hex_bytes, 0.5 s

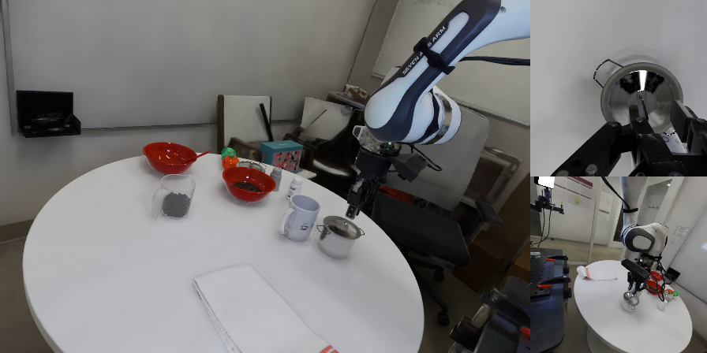R 310 358 684, 2 100 -1, -59 1 -81, 30. Camera 483, 10 42 90, 97 -24 0

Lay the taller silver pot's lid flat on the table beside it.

8017FD7FF800800800AA1
